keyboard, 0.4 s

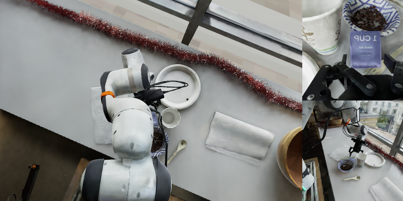R -4 1043 18, 21 68 -70, -94 -7 -35, 77. Camera 1065, 1 100 8, 100 -1 0

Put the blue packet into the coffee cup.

> a1
